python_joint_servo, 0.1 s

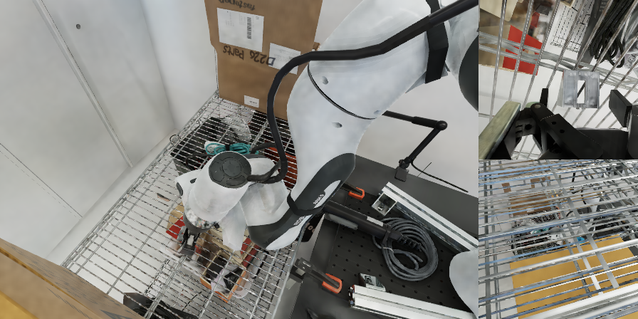R joints 5 50 6 -110 -41 180 31, 642 198 22, 32 12 -94, -35 94 0, 70. Camera 395 362 679, 31 -54 -78, -87 -49 0
arm.servo_j([0.092, 0.868, 0.111, -1.913, -0.719, 3.133, 0.540])
arm.gripper.move(0.070)

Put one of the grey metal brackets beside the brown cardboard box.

arm.servo_j([0.087, 0.885, 0.117, -1.894, -0.724, 3.138, 0.538])
